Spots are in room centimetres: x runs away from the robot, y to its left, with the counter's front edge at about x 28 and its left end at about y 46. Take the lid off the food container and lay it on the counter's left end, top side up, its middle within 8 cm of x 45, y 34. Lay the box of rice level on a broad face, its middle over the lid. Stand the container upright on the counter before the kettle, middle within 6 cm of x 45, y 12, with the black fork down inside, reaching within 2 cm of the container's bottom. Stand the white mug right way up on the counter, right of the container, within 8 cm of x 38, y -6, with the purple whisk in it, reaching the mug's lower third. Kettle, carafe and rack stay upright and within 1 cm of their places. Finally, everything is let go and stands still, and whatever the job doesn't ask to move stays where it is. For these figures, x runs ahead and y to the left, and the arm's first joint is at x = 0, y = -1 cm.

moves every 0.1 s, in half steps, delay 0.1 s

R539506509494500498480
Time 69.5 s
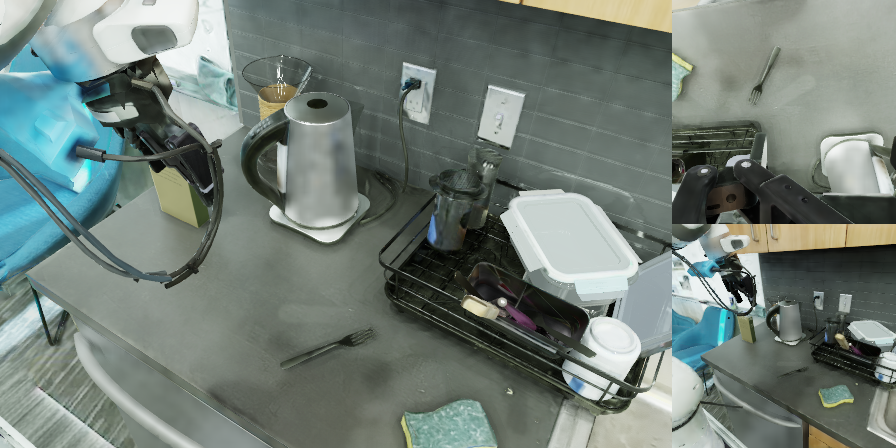C542 R458590364520596518425503566090e394542244

R581514516488498495480
R630530530481496493464
R663544542473494492480
R679558552470490494471
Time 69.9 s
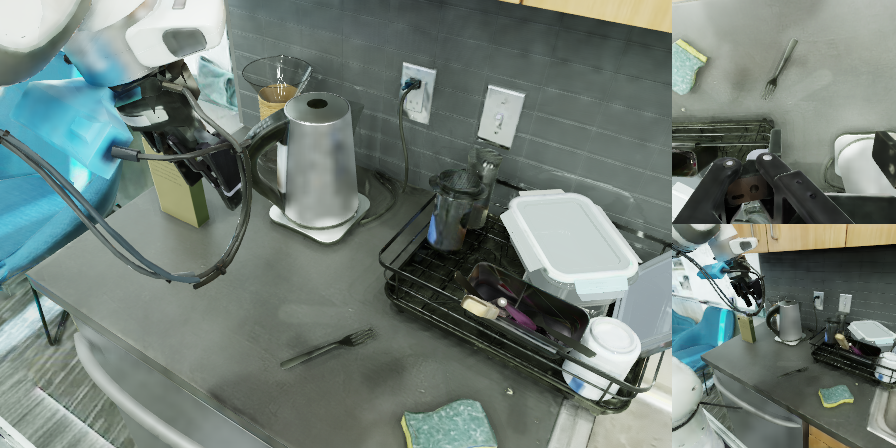C542 R468593365524596514425509566063e396538250

R682566558470488494485
R680574560474486496476
R678576558476484496487
R676574553482482497477
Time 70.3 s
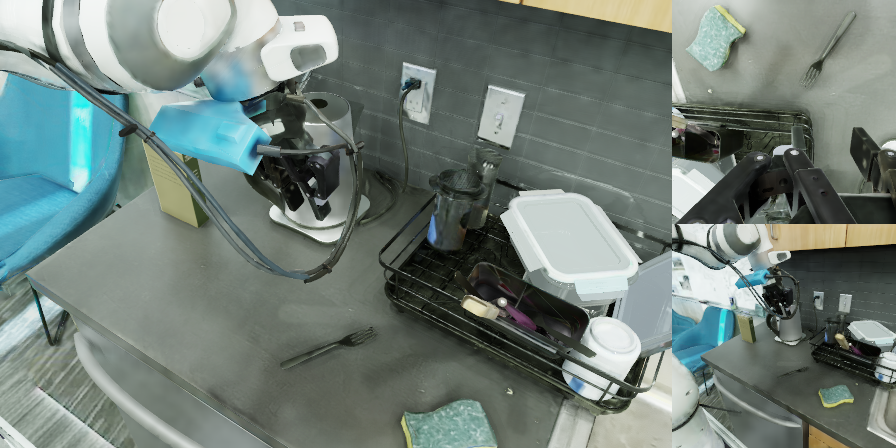C542 R493604371528596502423521560035e407526270

R677572549486478495487
R679566546492476493477
R682564540496474494487
R686554534500470494483
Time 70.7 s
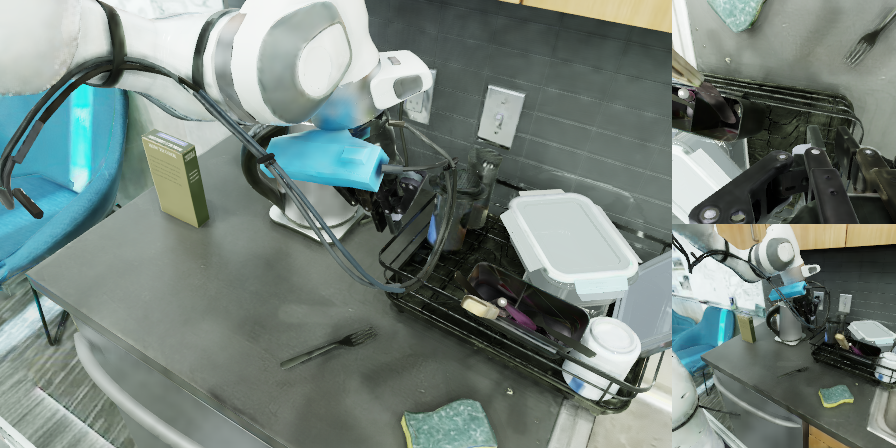C542 R518616378530595500418526551012e424522288

R690546530505468492493
R693530527513464493494
R691518524519462493500
R681496518523462494500
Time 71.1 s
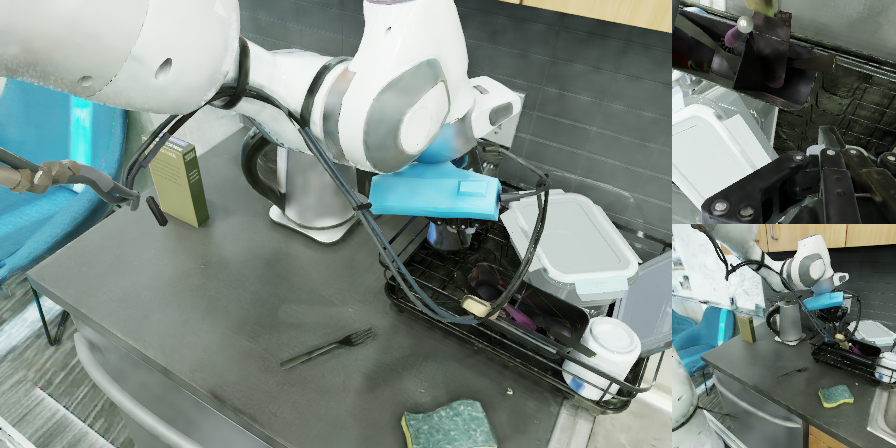C542 R544623381532594510411527537000e439524300

R674482513523462492500
R658464512525464492500
R648454511527466492500
R629454520525470494500
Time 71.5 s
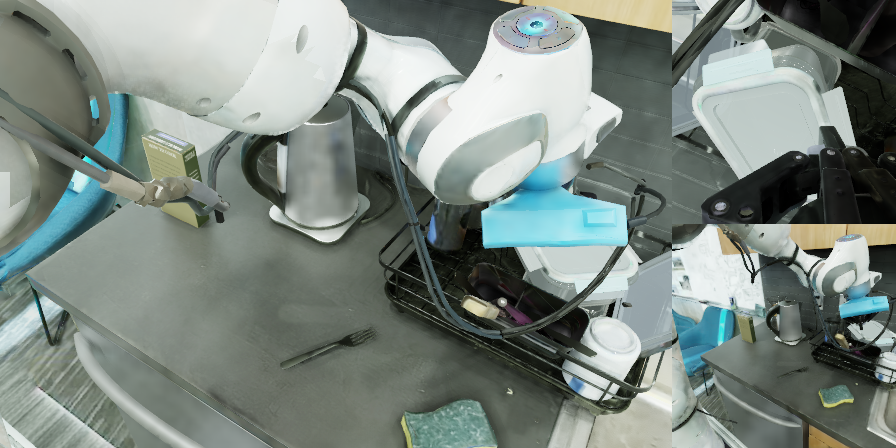C542 R569621381531591528406525523000e450528307

R612460529520474496500
R574474532514482497500
R544486529508490499500
R520494526506494500500
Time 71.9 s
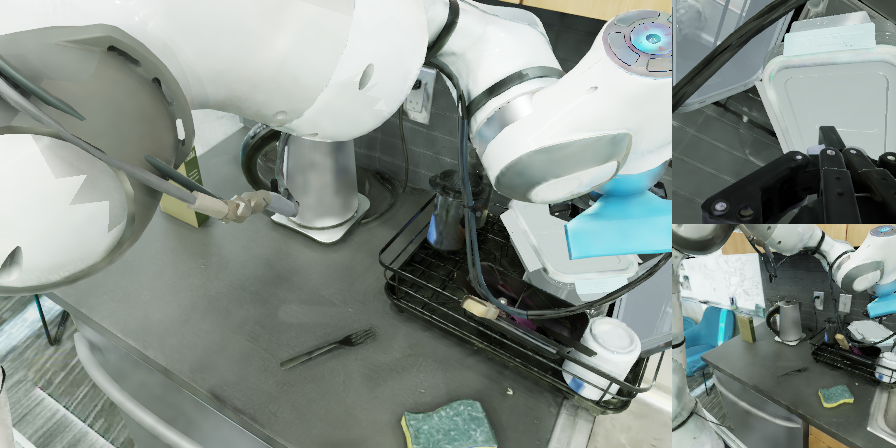C542 R584616381531587539405527515000e459532309

R507494519504496502500
R505492512504496502500
R505492508
R506494506
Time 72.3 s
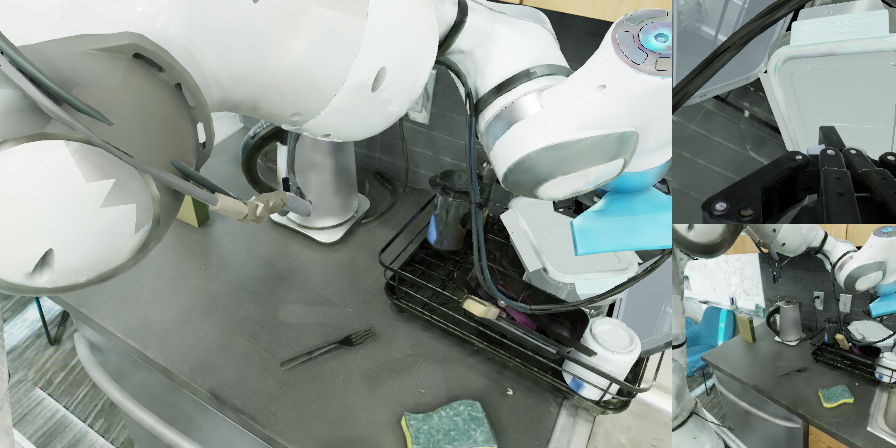C542 R585616383530587540405526515000e460533310

R506498504
R504502502
R502502502
hold
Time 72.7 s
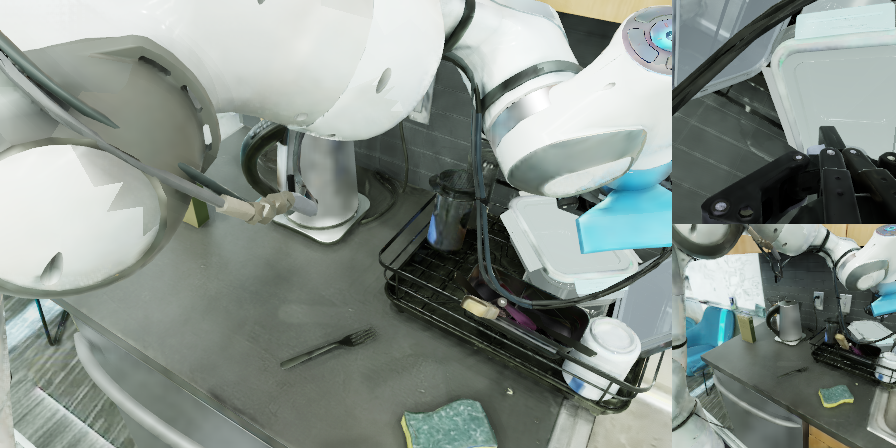C542 R585616384529586541404526514000e461534310

hold
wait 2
R525508508503498492500
R553516518505498484500
R578526524506498478500
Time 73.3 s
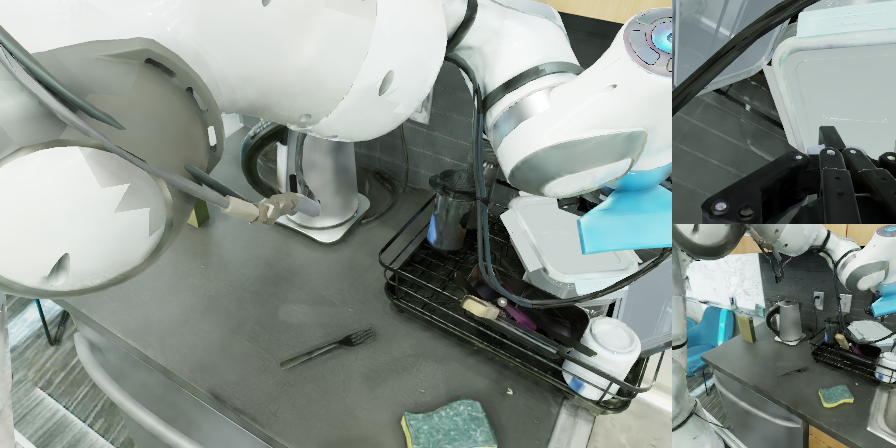C542 R586616385530586542405527513000e462535310

R594534529506498476500
R598536533506498476500
R596534533508498475500
R568534525505500480500
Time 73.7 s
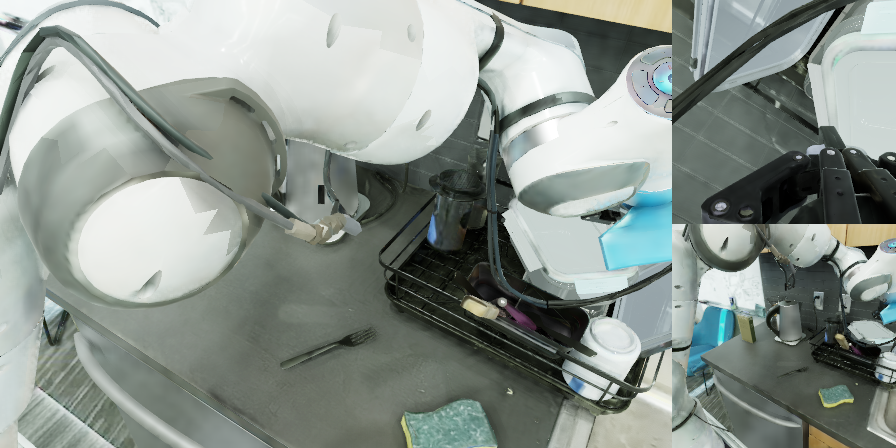C542 R598620388538581545408536513000e469540313

R541534517503500488500
R517534509500500494500
R504530506
R500516504
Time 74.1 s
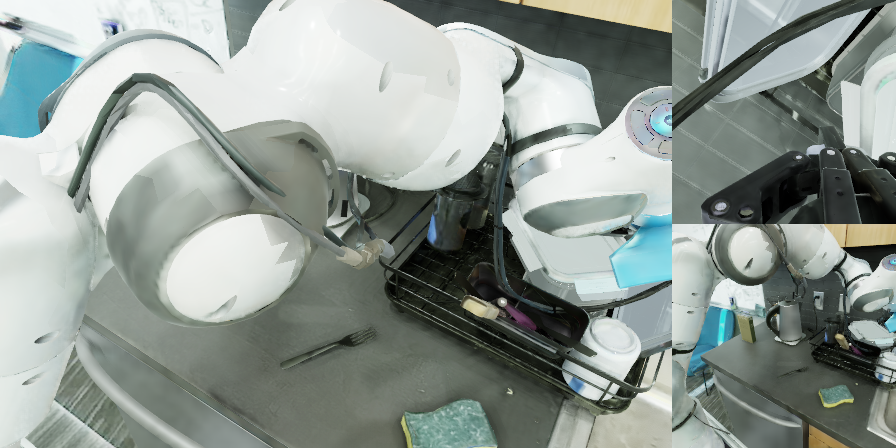C542 R604627390541578547409540513000e475546315

R500506502
hold
hold
hold
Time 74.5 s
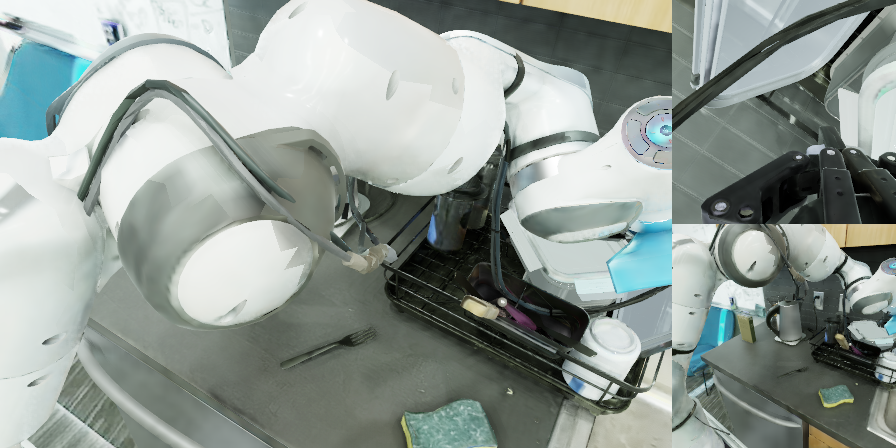C542 R604629391541578547409541513000e476546316

hold
R496502498
R496504498
R494504498
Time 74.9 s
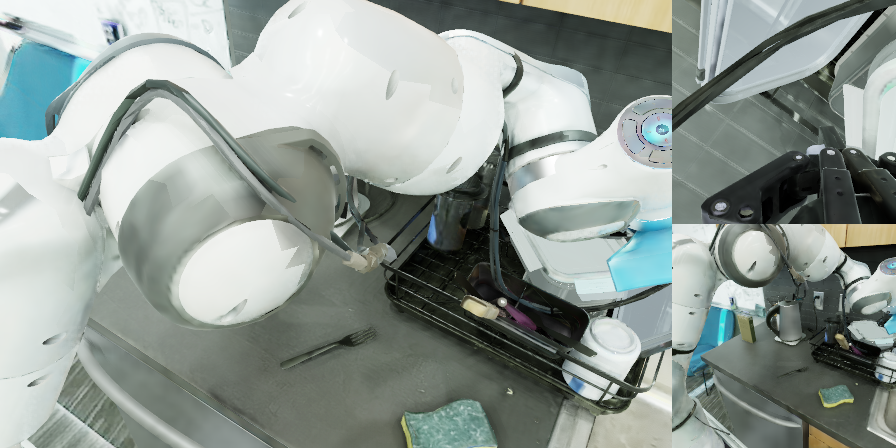C542 R605628391543577547410542513000e476546316

R496502498
R496500498
R496498498
R498496500
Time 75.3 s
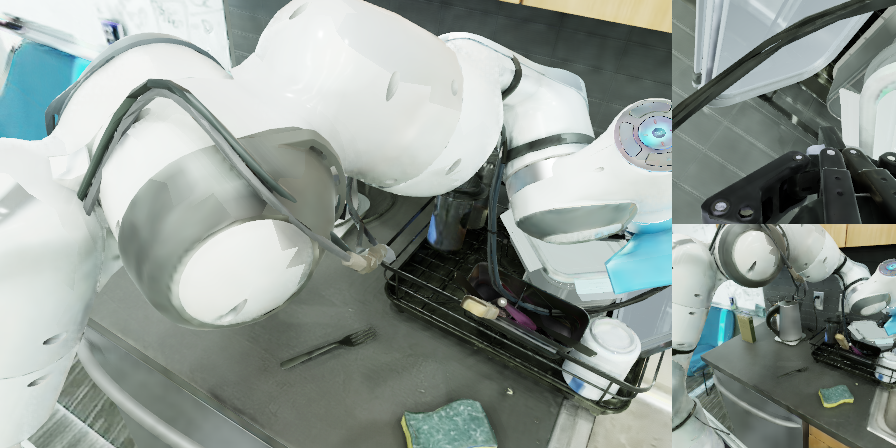C542 R604629391543577547410542513000e476546316

R498496500
R490496499
R482498497
R474498496
R468498494
R472494494
R480492495
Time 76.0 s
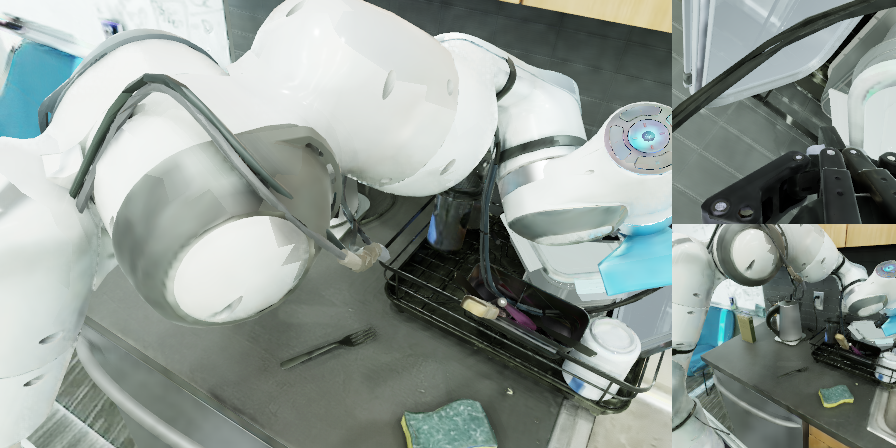C542 R602630391543577547410542513000e475546316

R486492495
R490494495
R490496495
R492496495
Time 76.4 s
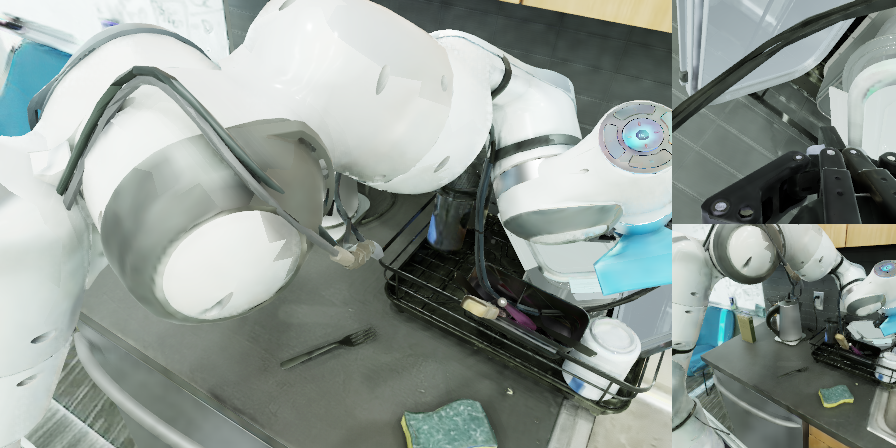C542 R601629391543577547410542513000e474544315

R492496495
R492496497
R494498498
hold
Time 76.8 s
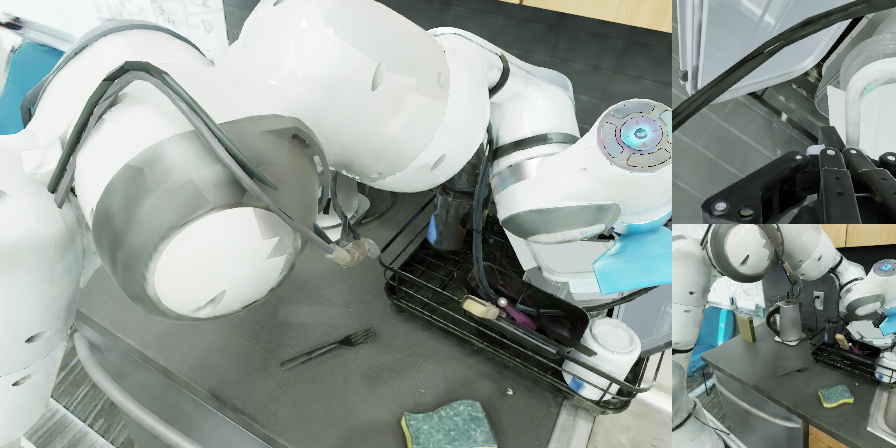C542 R600629390543577547410542513000e473544315

hold
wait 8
R502484502
R504466502
R484452501494500500500
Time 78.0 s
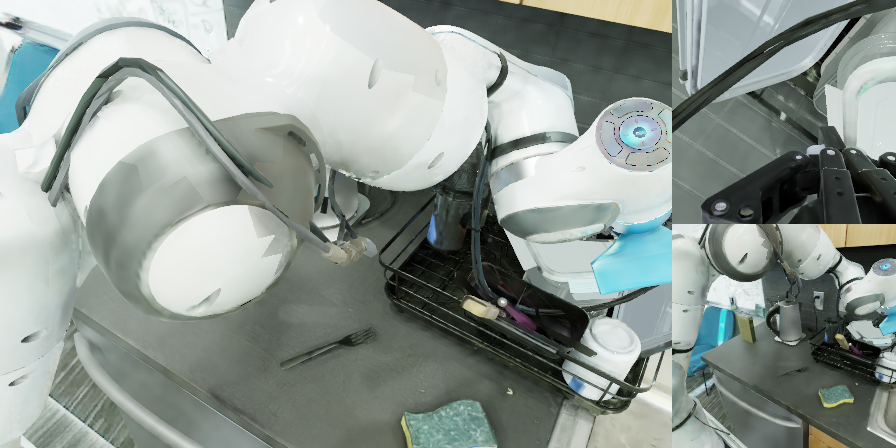C542 R600628390543577547410542513000e472543315

R466442497486500497500
R425440490474504498514
R385444483462508499505
R347452478458512499511
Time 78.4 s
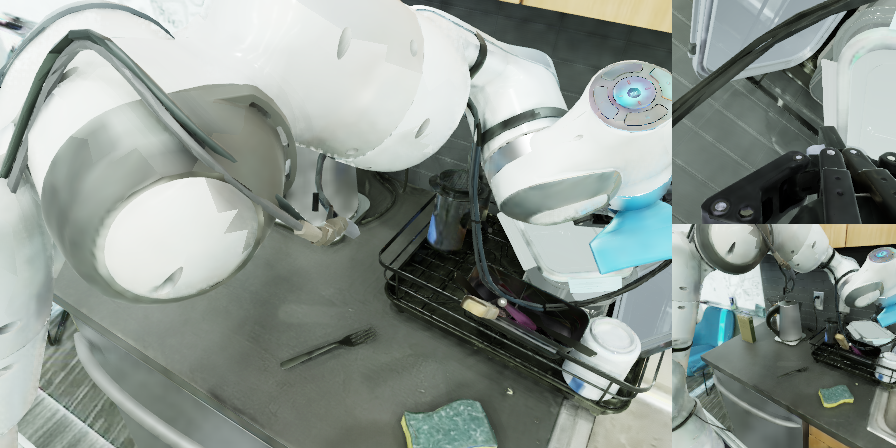C542 R595622391543580542410544507006e467539314

R324456473458514497500
R338474470469516490509
R360490469477518480505
R402506475488514473507
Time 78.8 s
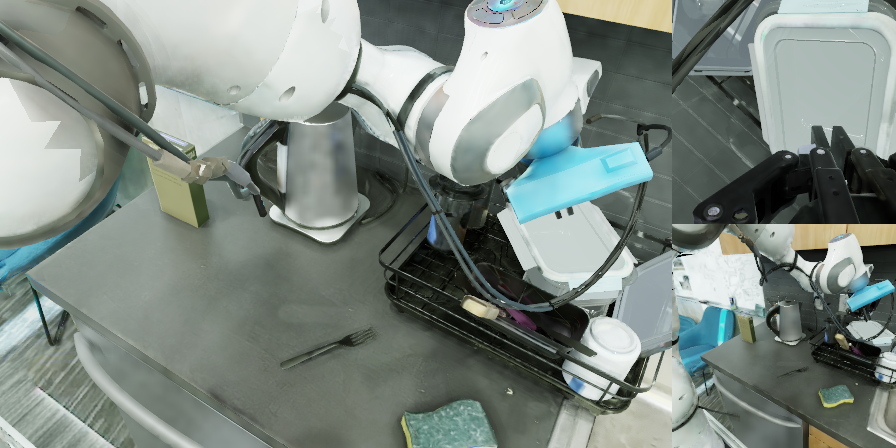C542 R572617389547586520412547501013e451530311

R435514485494512467500
R460516497499506464505
R476514504501504464500
R485510513503502464500
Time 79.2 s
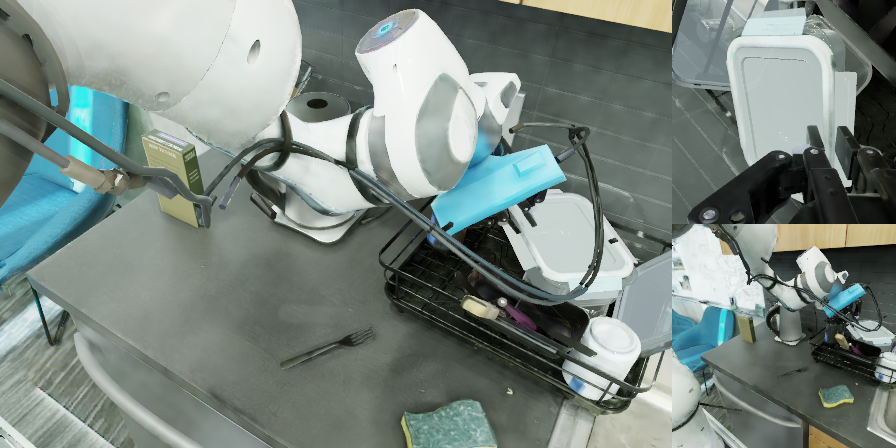C542 R562620386559580511420559501018e444526306

R489508515503500462500
R495510520501500458500
R498514522497500454500
R506522527496498450500
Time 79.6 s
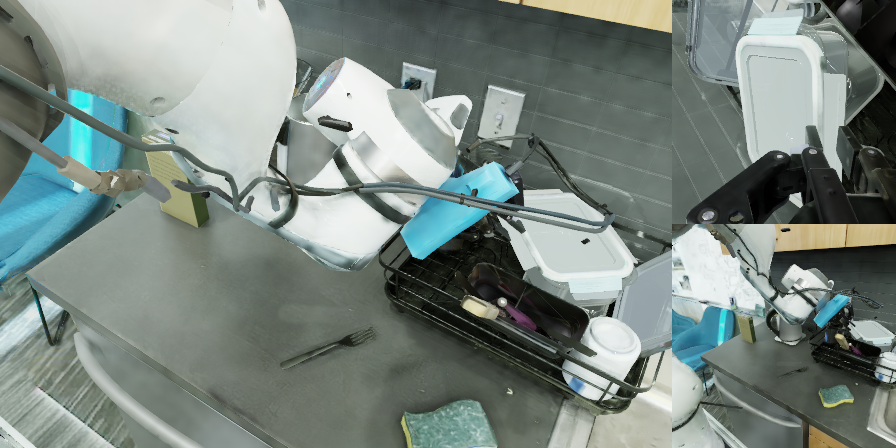C542 R559624386576565509435576500020e444526307

R514530533494498447500
R526528534497498462500
R536522533500498478500
R534508531503496488500
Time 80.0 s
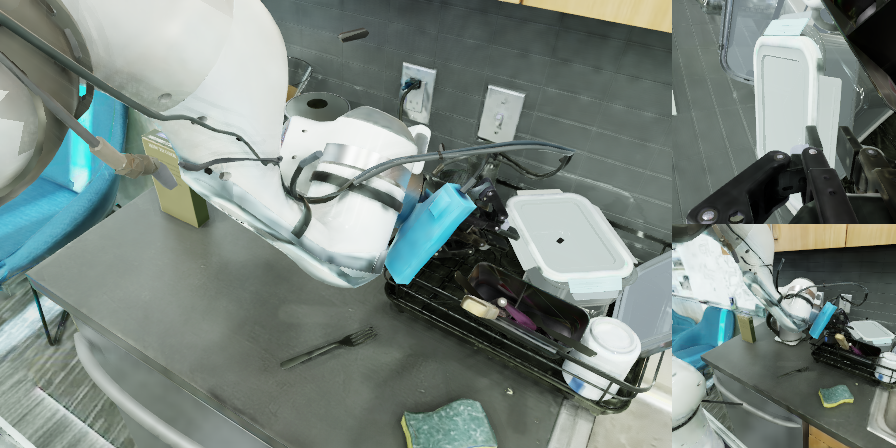C542 R559628387588547506453588495020e444528312

R534494529505496492500
R528488526507496492500
R524490524506496494500
R520494524506496494500
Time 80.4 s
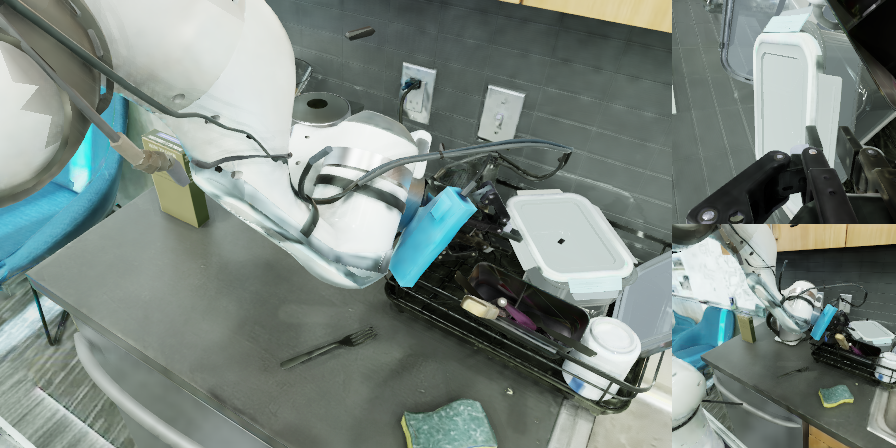C542 R560629387589546506454589494020e445529314

R520494524506496494500
R516498521504498496500
R513502515
R507504511
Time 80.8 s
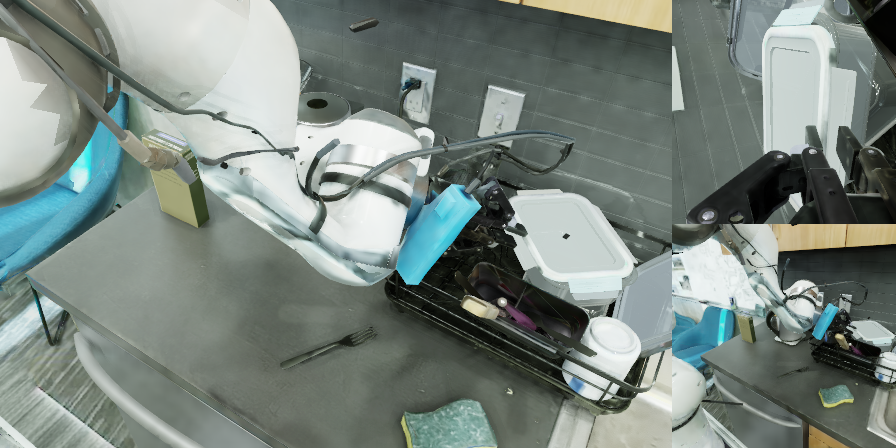C542 R562628389590544507457590496020e445529315

R502502506
hold
R496498502
R494498500
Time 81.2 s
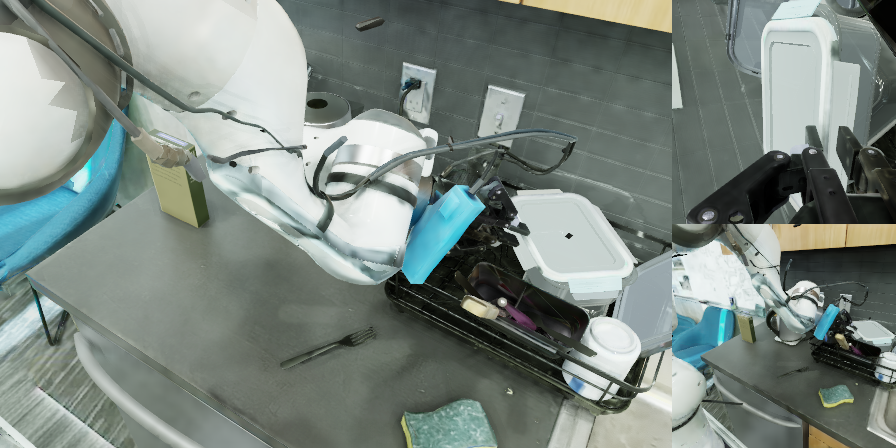C542 R563629390590544508457590496020e446530317

R496498498
R496498496
R498498496
R496498496
R496498498
R496498498
R496498498
R502500496
R506500494
R512502495
R516502495
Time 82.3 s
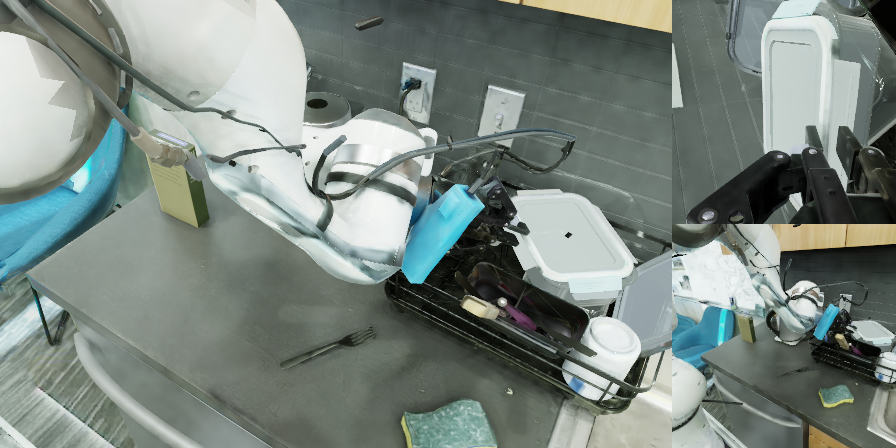C542 R563629390590544508457590496020e446530317

R514504499
R512504501
R512504503
R510504505
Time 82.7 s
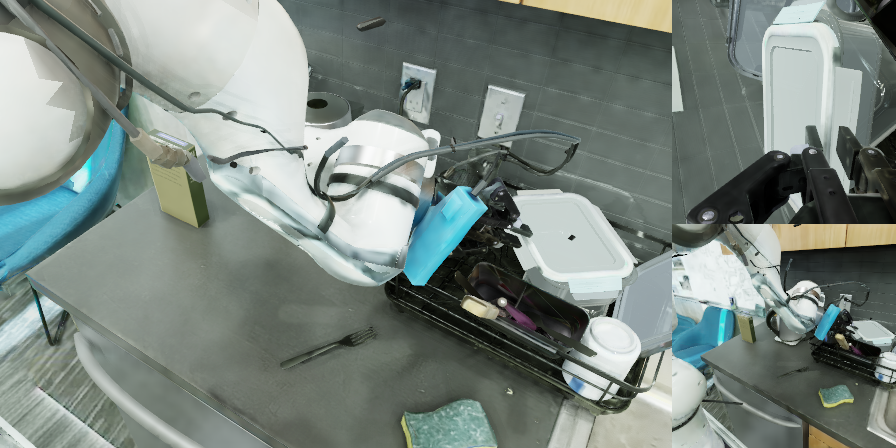C542 R564629389590544507457590496020e446530317

R510504505
R510504505
R510504503
R510504503
R508504505
R504504504
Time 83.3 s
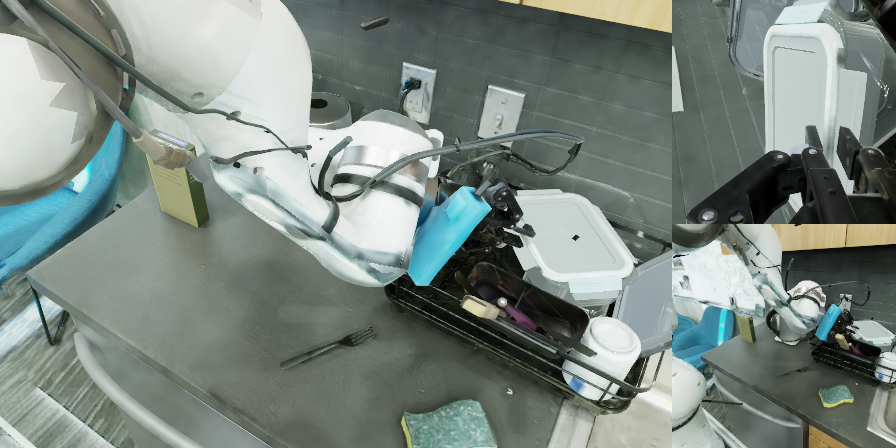C542 R565629389590544508457590496020e447530317

R500502504
hold
hold
hold
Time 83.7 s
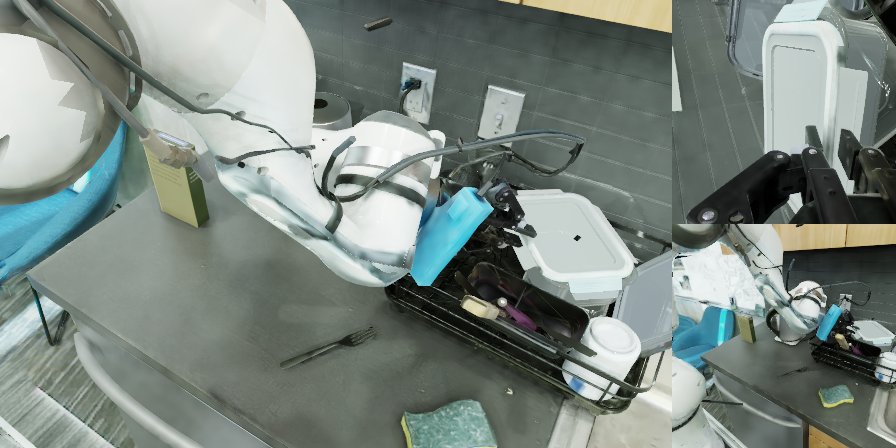C542 R566629390590544508456590496020e447531318

hold
hold
hold
hold
R500498498500500500480
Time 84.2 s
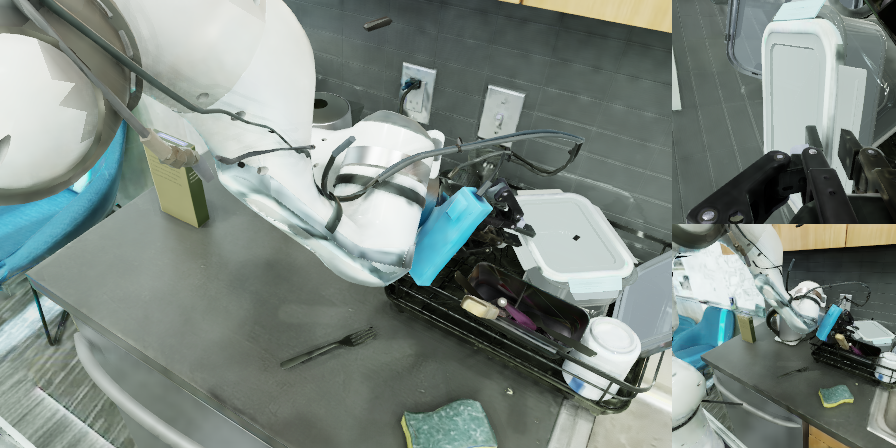C542 R566629390590544508456590496020e447531318

R498498498500498500480
R498498500500498500480
R498498500502500500493
R498498500502500500493
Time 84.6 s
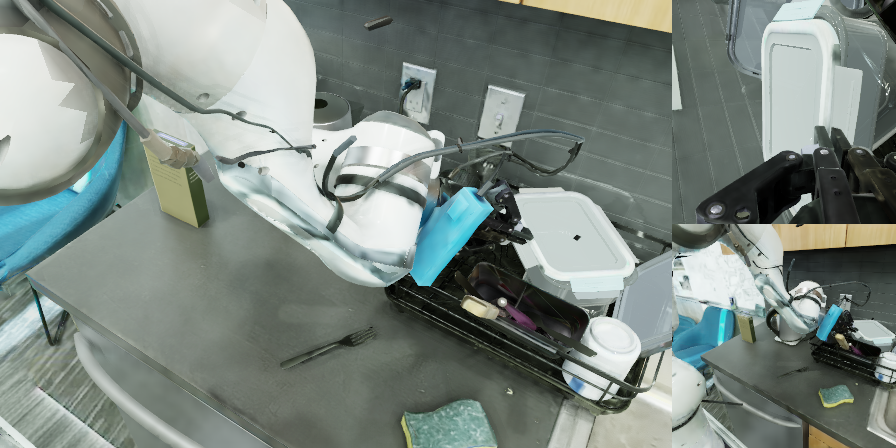C542 R566629390590544508457590496007e447531318

R498498500500500500493
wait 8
R498484498
R498468498
R502446498
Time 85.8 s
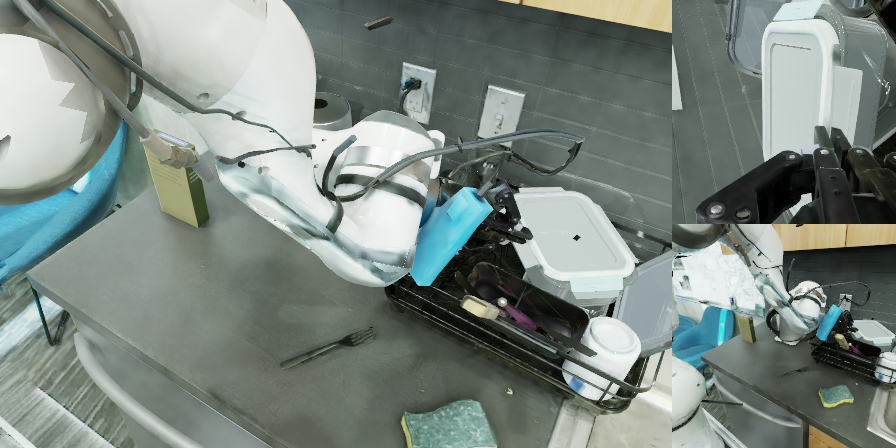C542 R566629390590543508457590496007e447530317

R506430496
R510410497
R514398495
R484398499504510496493
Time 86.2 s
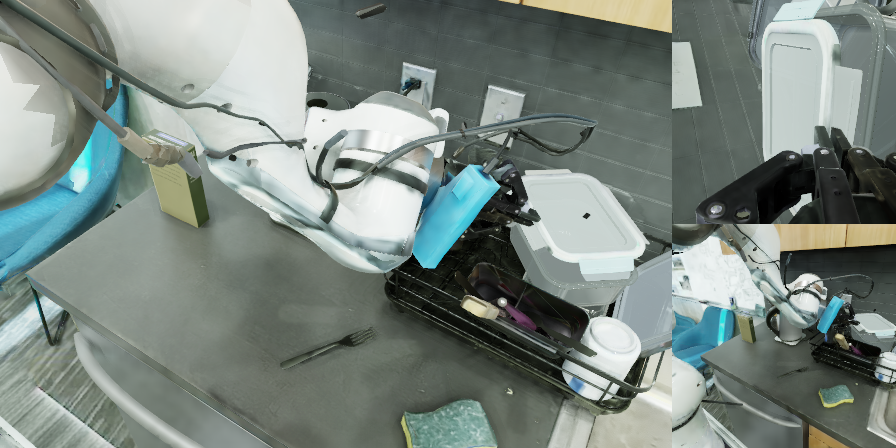C542 R567619391590543509458590496007e445529314

R454402503511520491493
R395436504519540485493
R343474502525556484493
R310510494529566486493
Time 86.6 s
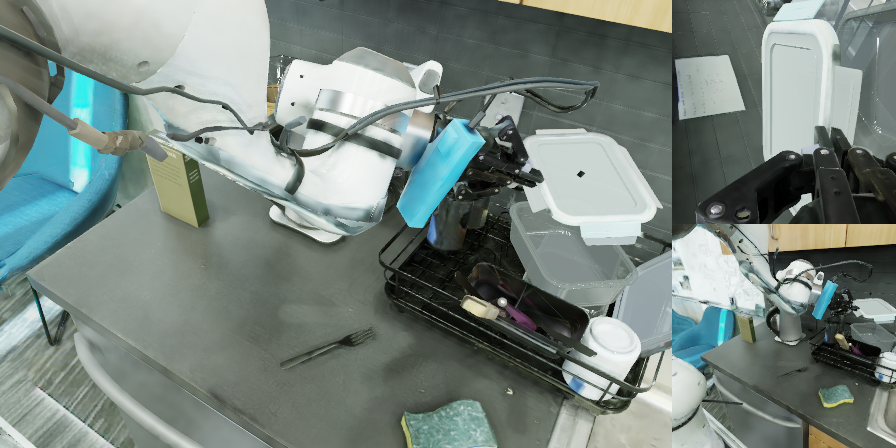C542 R561605393593537500464593508007e440526309

R299528485531572488493
R307536473531574494493
R320540468530576496493
R332548471530580500493
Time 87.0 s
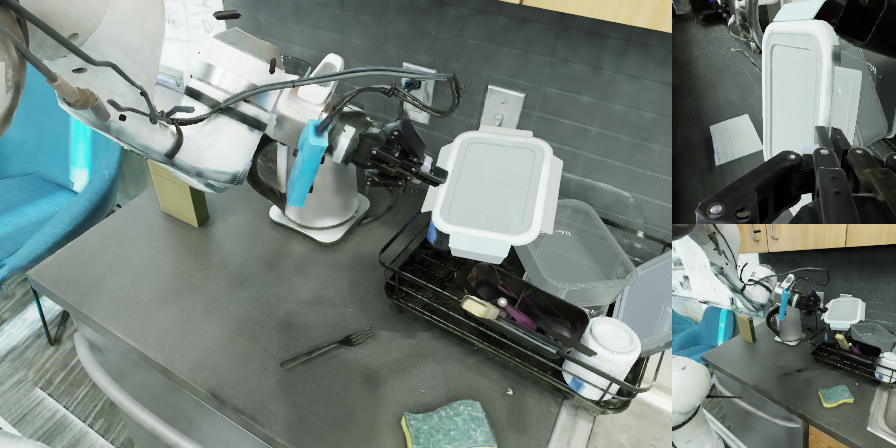C542 R529607391590533472477591534007e433526312

R337554482528584504493
R336560490525590508493
R334564498523592512493
R333566501521596514493
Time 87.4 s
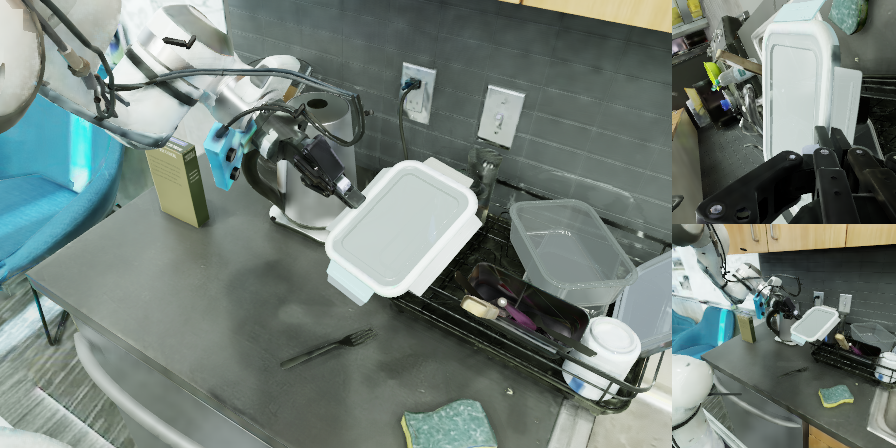C542 R502613385571543444494583556007e430528320

R333566505519598517493
R339564508517598519493
R345562512517598519493
R354560515514598521493
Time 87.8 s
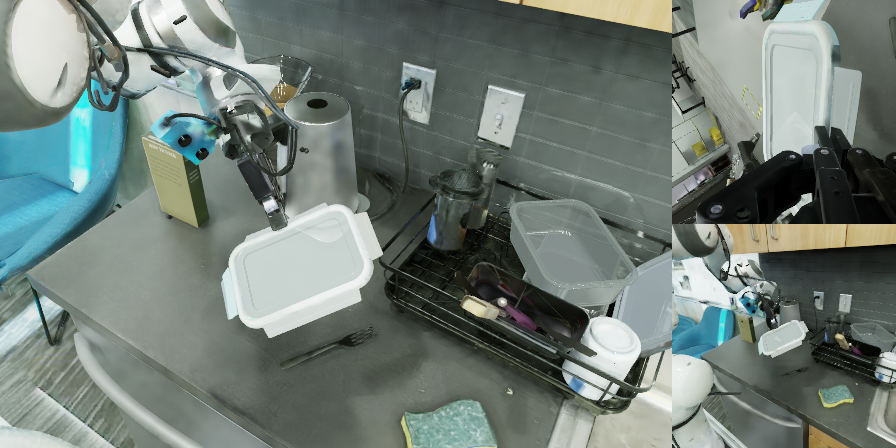C542 R475622384532557424516575564007e431534331

R362558516514598521493
R372556518512598523493
R378554523512598523493
R383556529512600521493
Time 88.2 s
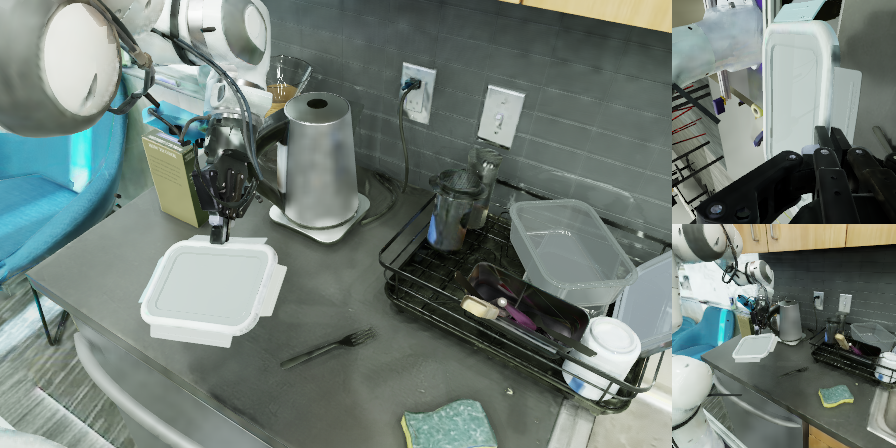C542 R453631386486566426538573557007e435536334

R387560530512600521493
R392558528511600519493
R396552526511600519493
R402544529511602517493
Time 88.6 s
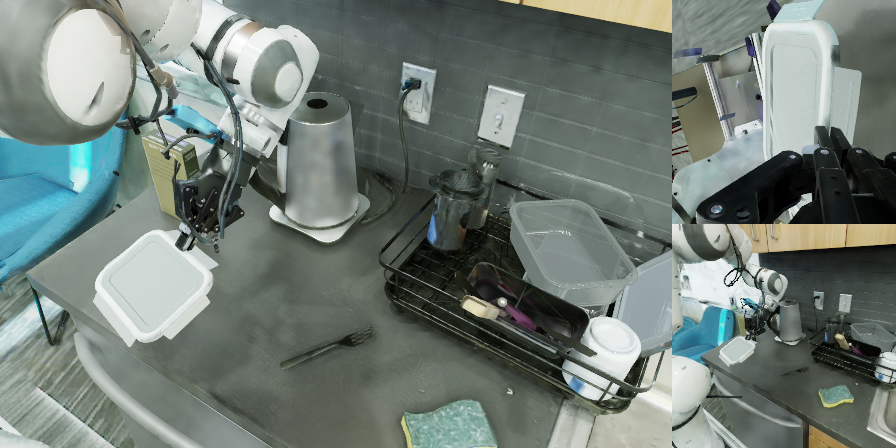C542 R437641393446567448554574539007e438535332

R405540533509602517493
R415538538507604517493
R423538542505604518493
R436544551501604518493
